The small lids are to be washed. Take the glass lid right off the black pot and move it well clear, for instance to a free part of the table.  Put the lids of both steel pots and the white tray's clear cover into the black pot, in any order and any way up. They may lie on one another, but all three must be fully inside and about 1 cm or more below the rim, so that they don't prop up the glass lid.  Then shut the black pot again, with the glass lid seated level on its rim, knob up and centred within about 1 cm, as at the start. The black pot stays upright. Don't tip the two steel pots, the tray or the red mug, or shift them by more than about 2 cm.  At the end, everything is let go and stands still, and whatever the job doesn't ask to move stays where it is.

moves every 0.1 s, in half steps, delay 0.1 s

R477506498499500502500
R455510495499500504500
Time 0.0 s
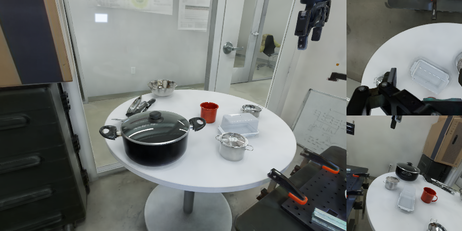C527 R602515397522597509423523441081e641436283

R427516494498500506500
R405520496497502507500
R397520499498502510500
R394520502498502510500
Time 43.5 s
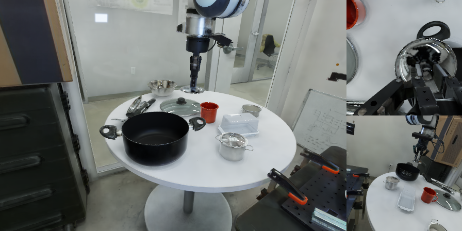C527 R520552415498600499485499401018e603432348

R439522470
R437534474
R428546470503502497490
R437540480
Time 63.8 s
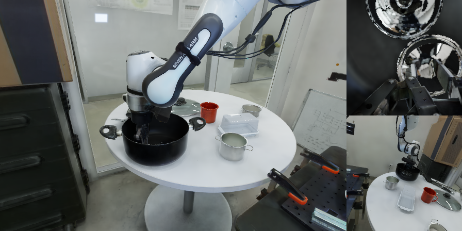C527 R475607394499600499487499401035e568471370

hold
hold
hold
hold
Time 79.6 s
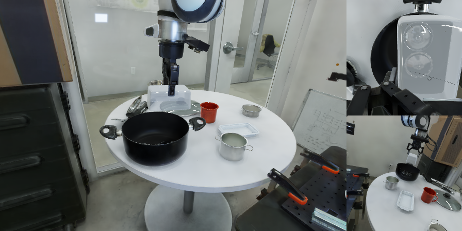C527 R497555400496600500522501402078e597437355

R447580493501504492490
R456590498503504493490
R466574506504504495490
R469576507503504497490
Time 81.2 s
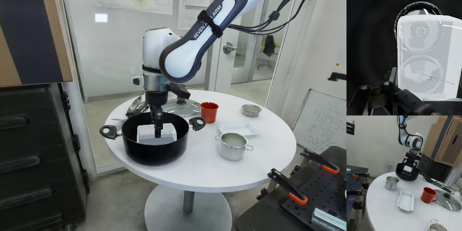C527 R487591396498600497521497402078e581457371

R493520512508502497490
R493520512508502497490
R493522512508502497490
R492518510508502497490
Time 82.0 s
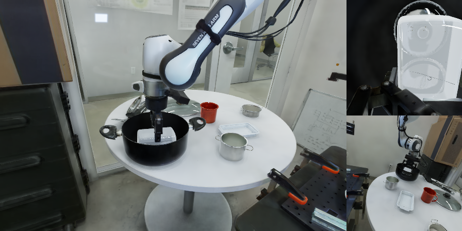C527 R487596396499600497521497402078e579460372

R494502510508502497500
R495502509507500498500
R498504506
R501504503
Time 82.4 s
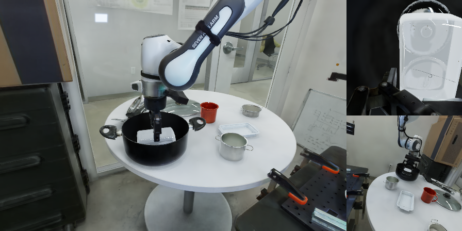C527 R486595397499600500521500402082e579460371

R501502503
hold
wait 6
R503476499498506499500
R503450499498510499500
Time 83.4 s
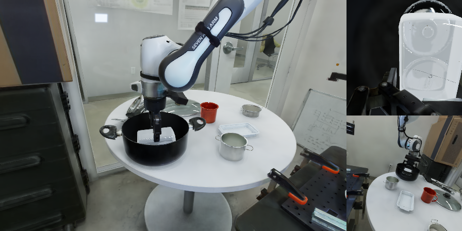C527 R486596398499600501521501402082e578460371

R508414518498520499500
R518380532499526497500
R530384555498528499500
R541402567498528499500
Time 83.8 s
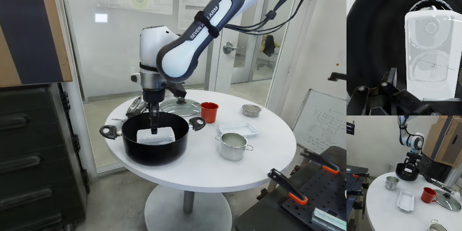C527 R485587402498600502512502401082e580457370

R546428571496526500500
R537456549494518500500
R534472550494518500500
R533478553493518502500
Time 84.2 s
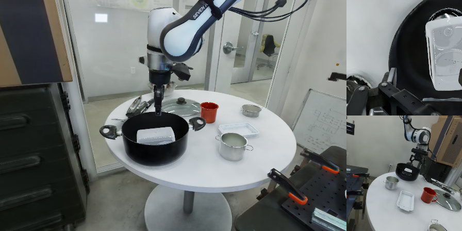C527 R489577414496600503500503400082e585452369

R532480566493520502500
R529482554493516502500
R528488560493516502500
R525494563493516502500
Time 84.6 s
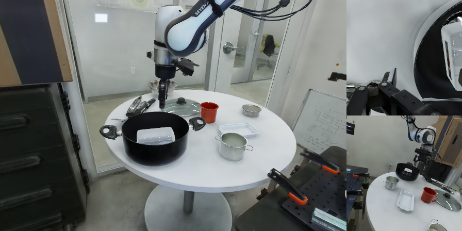C527 R493575424495600504491503400082e588453371

R525498574494518504500
R521502557492514503500
R521504562492516503500
R520506565494516504500
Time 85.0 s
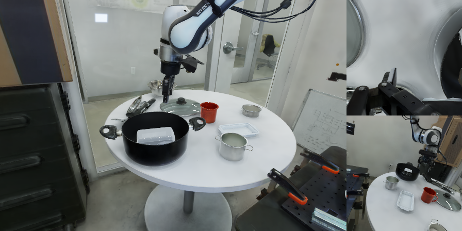C527 R497574435493600505483503402082e589454374

R522506577494518504500
R516506560494514504500
R516508564493516506500
R517508568493518506500
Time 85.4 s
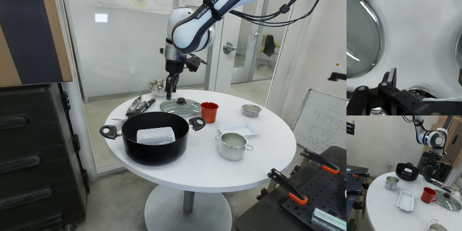C527 R500575447492599506475504403082e590457377

R519510578493520506500
R515508561494516504500
R516510564494516504500
R515510568493518506500
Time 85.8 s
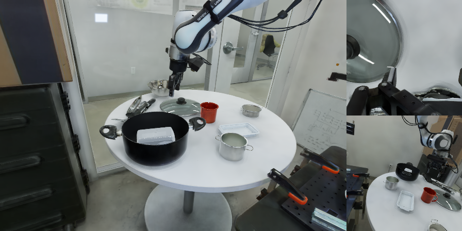C527 R504576458490599507467504406082e591462381

R517510577493520506500
R514508563494518504500
R515512566494518504500
R514514570494520504500
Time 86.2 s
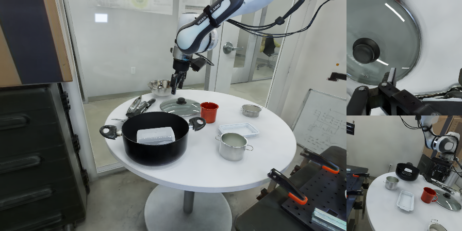C527 R507577469488599509459504409082e591467384

R517516579494522504500
R514512565494518504500
R513516567494512504500
R510518564492508503500
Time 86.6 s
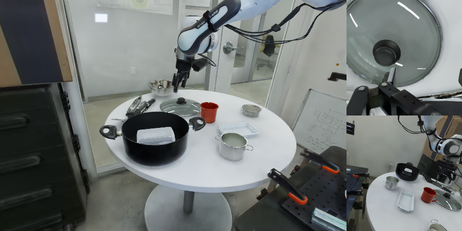C527 R510579480488599511452504413082e591473388

R510520564492506503500
R509518559492504503500
R505516547494500504500
R502516535494498504500
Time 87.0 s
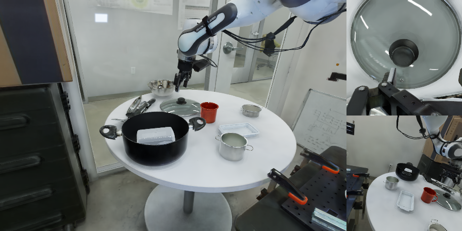C527 R513582489489599511447503415082e590481391

R501516526494496504500
R498516521495496502500
R498514516495496502500
R497512514495496502500
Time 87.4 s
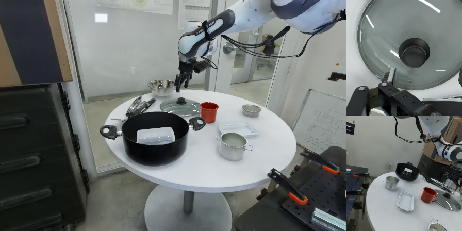C527 R514585494488599511447503415082e589487392

R496512511493496502500
R498512512493496502500
R496510509495496502500
R496506505495496502500
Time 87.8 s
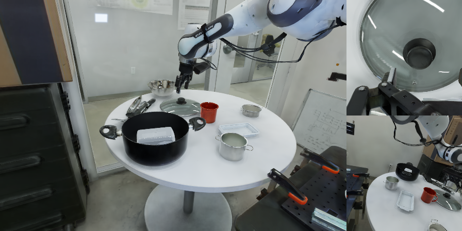C527 R515587496489599510447503416082e588492393

R496502500495494502500
R495498496495494502500
R495496496495494502500
R496496494495496502500
